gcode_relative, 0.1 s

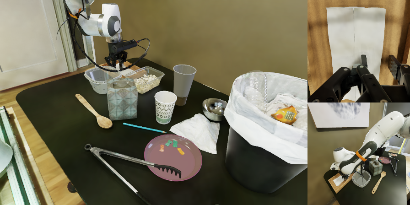R 641 415 28, 8 1 -100, -99 -7 -8, 40. Camera 119 -484 504, 56 61 -57, 76 -65 5

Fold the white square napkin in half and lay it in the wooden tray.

G91 G1 X-0.4 Y-1.1 Z14.7 A0.2 B0.2 C-0.1 S80.7
